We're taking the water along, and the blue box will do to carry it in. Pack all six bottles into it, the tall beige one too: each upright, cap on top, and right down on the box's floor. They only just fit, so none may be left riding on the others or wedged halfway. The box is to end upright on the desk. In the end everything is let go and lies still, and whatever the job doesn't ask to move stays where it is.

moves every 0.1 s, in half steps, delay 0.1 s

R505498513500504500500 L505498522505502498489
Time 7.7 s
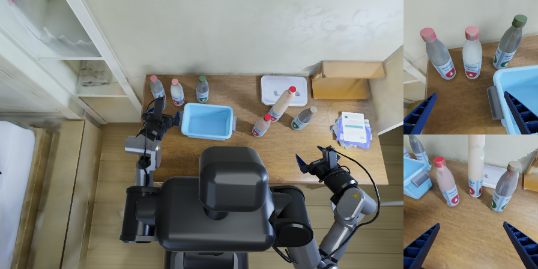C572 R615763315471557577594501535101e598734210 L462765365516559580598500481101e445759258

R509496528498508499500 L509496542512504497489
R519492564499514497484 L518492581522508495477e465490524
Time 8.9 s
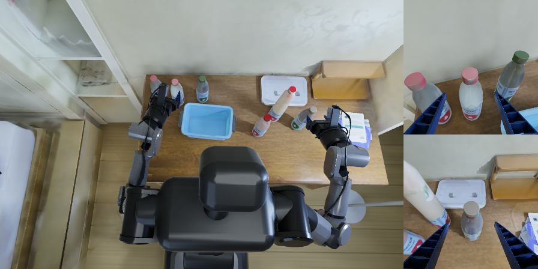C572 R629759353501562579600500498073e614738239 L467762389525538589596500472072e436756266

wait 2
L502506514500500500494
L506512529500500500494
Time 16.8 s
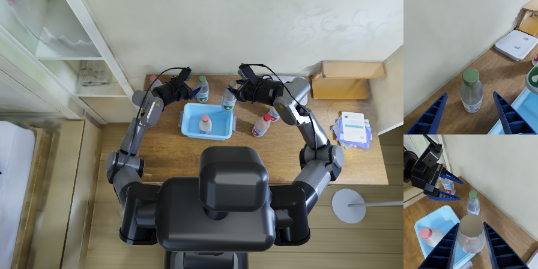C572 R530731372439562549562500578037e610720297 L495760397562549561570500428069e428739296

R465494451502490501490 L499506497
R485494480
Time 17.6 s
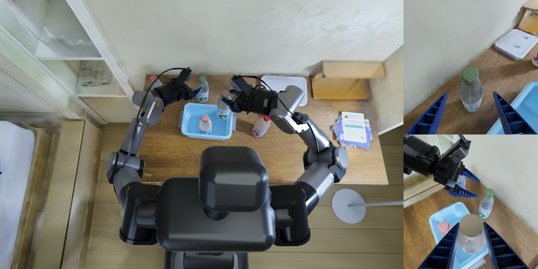C572 R526731365437562546559500581037e612718296 L495761396562550560570500428069e428739296

R499494502
R500496500
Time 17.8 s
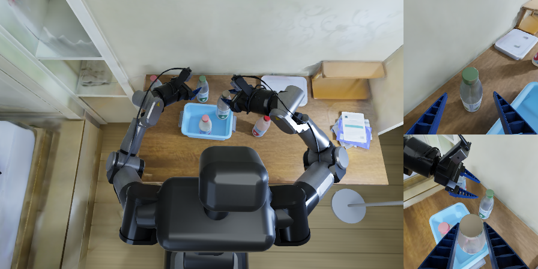C572 R526730365437562546559500581037e612718296 L495761396562550560570500428069e428739296

hold
hold
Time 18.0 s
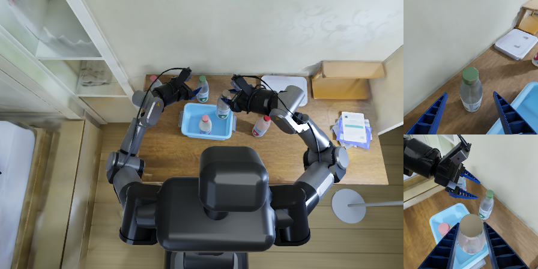C572 R525730365437562546559500581037e612718296 L495761396562550560570500428069e428739296

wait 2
R501508503 L510508511
R504518506 L521516521
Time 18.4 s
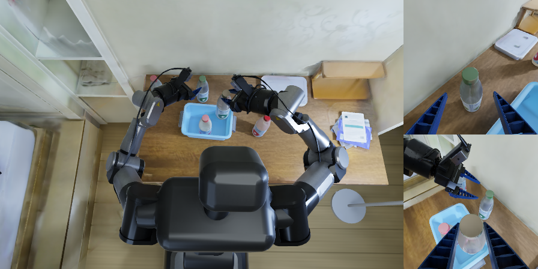C572 R525730366436562546558499581037e612719296 L495762397562550560570500428069e429739296

R505556504 L536520532500500500488
R502590501 L541526541502500501488
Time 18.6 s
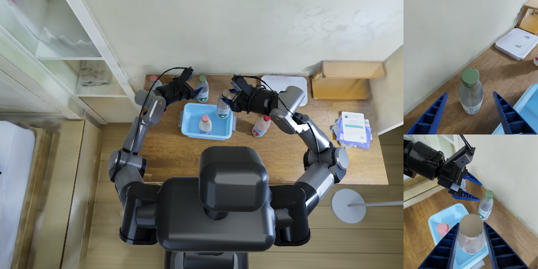C572 R526733367436561547559498581037e612721294 L499765400562551560570500428063e433738299

R501614494 L537522535502500501488
R501618494 L530516527500500500494
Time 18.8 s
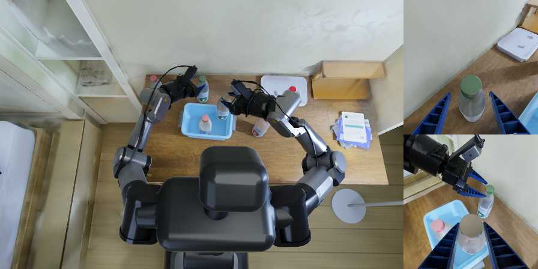C572 R526744367436561547558498581037e612726290 L503768404562551560570500428055e437738301

R502612492 L515504516501500498460
R500602491 L506496505501500498460
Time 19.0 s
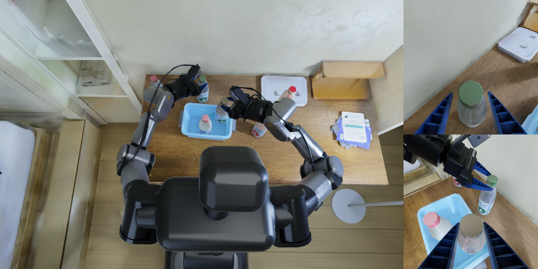C572 R526755366436561547558498581037e611730286 L504769405562551560570500428039e439737302

R499572493 L501494503502500501462
R500548496 L501494503502500501462
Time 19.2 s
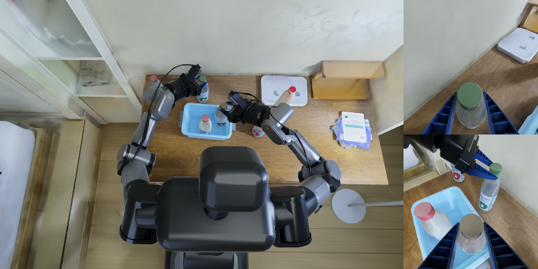C572 R526762366436561547559499581037e610733284 L504769405562551560569500428038e439737303

R499522497500500500514 L502476501503500499462
R499512497500500500512 L502456501
